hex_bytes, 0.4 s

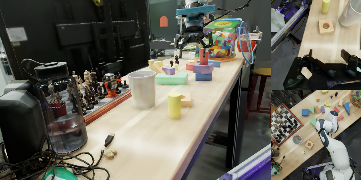R 218 128 708, -20 89 -42, -92 -2 40, 88. Camera 263, -3 32 95, 99 11 0

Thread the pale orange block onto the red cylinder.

9BE87B9678487F2779002
